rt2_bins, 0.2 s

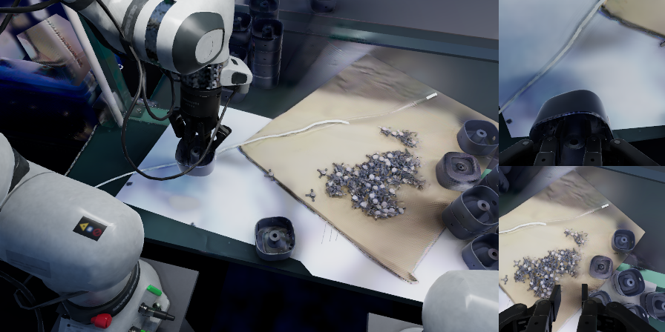R 341 -290 352, 41 7 -91, 27 -96 4, 28. L 289 214 107, -29 8 -95, -22 -97 -2, 25. Camera -121 -2 725, 54 13 -83, 23 -97 0

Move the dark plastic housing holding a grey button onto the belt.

0 125 146 109 121 135 157 177 164 151 145 128 128 150 254
